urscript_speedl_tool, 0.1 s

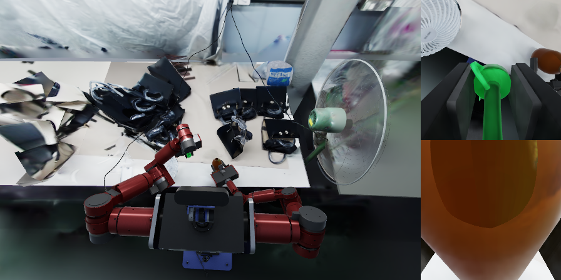R 42 1330 514, -40 39 83, 90 -1 44, 60. L -123 1120 498, 0 100 0, 91 0 42, 25. Camera 1424, 0 89 46, 100 0 0

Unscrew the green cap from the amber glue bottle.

speedl(in_tool([-0.169, 0.414, -0.113, -0.77, 0.06, 0.37]), a=5) # right
rq_move(191) # right
speedl(in_tool([0.000, 0.000, 0.000, 0.00, 0.00, 0.00]), a=5) # left
rq_move(254) # left
